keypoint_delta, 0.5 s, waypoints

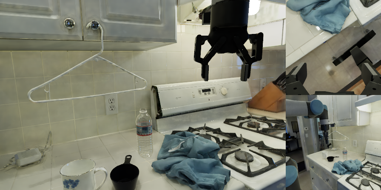R 189 31 421, -2 100 3, 99 3 -16, 75. Camera 359, -1 16 99, 100 4 0

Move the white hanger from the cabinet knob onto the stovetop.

R373454526483469569454490601
